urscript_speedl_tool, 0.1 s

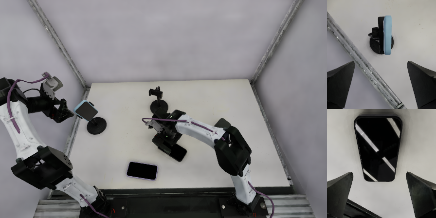R 24 840 359, -15 98 10, 56 0 83, 91. L -441 608 437, 44 63 64, 77 10 -63, 90. Camera 904, -2 82 57, 100 2 0

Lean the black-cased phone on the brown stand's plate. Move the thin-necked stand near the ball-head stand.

speedl(in_tool([0.002, -0.004, 0.044, 0.00, 0.00, 0.00]), a=5) # right
rq_move(0) # right
speedl(in_tool([-0.031, 0.007, 0.075, 0.16, -0.04, 0.02]), a=5) # left
rq_move(0) # left
